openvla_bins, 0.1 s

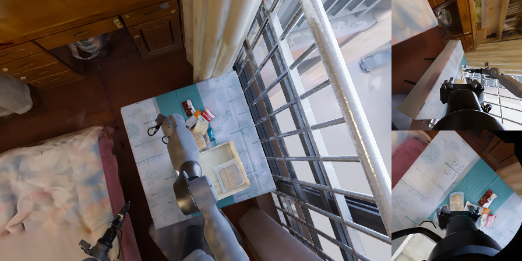R -90 10 1323, 0 10 100, 49 -87 8, 81. L -311 343 1175, 41 -76 50, 20 -46 -86, 46. Camera 1361, 1 -9 -100

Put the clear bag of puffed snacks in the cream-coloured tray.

128 128 130 128 128 128 234 128 128 128 128 128 128 134
